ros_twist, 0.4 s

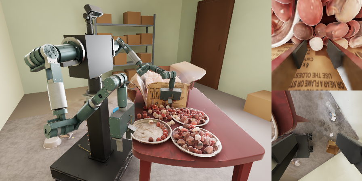R 438 -429 138, 4 -4 -100, -1 -100 4, 80. L 538 194 51, -10 24 -97, -96 -30 2, 39. Camera 672 -925 578, -32 88 -34, 94 34 0

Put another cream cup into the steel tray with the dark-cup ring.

right_twist: {linear: {x: 0.000, y: 0.000, z: 0.000}, angular: {x: 0.00, y: 0.00, z: 0.00}}
right_gripper: {position: 0.080}
left_twist: {linear: {x: 0.000, y: 0.009, z: -0.026}, angular: {x: 0.00, y: 0.00, z: 0.00}}
left_gripper: {position: 0.038}
